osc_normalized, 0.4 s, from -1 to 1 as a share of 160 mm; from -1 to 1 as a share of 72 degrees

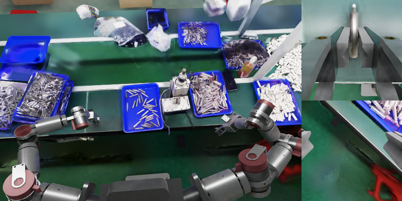R 319 -462 203, 31 2 -95, 62 -76 18, 82. L 461 310 19, 18 -1 -98, 0 -100 1, 10. Camera -16 -35 1322, 42 -3 -91, -8 -100 -1

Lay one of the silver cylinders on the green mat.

[0.000, 0.000, 0.000, 0.000, 0.000, 0.000, -0.98, 0.001, -0.001, -0.007, 0.006, 0.001, 0.002, 0.40]
